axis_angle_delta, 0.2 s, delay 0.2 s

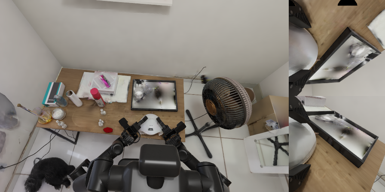R 401 -74 52, 73 30 -61, -35 -60 -72, 107. L 408 69 50, 68 -38 -63, 28 -65 70, 108. Camera 32 58 1183, 46 1 -89, 5 -100 2

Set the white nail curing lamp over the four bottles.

right position: -0.6 1.5 -0.6; rotation: 0.71 0.01 0.71 2.2; gripper: 10.2
left position: -0.9 -1.7 -0.6; rotation: -0.76 -0.05 -0.65 2.8; gripper: 10.3
